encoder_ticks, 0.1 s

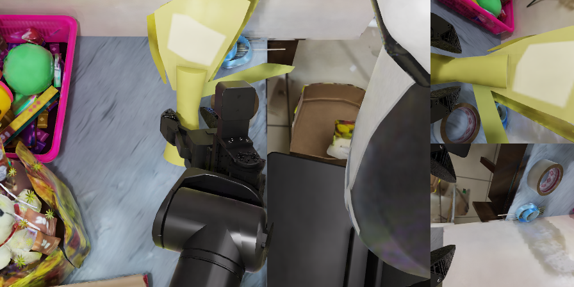R joints 88 -23 15 -132 18 10 -47, 23 -292 103, 69 -38 -62, 10 -80 59, 92. L joints -61 36 -103 -124 56 31 37, 333 -104 139, 48 -65 -59, -87 -39 -29, 52. Camera 203 253 967, 8 -35 -93, -98 -22 0
3048,1789,2219,544,2257,2164,1508,92,1358,2461,875,640,2687,2398,2473,52

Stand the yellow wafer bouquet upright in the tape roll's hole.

3048,1789,2219,544,2257,2164,1508,92,1397,2463,858,653,2609,2301,2459,46
